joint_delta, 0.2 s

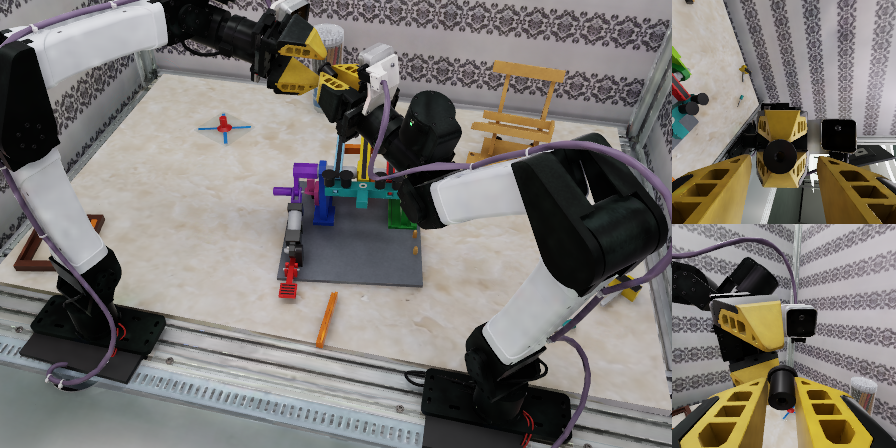R joints 42 77 33 63 -13 0, 275 -6 332, 54 78 32, 81 -58 6, 17. L joints -21 87 82 -30 67 -45, 279 16 341, -7 -97 -24, -22 -22 95, 46. Camera -433 -181 755, 69 17 -70, 23 -97 -1

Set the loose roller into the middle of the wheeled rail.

R500500500500500500483 L492503495529483483499
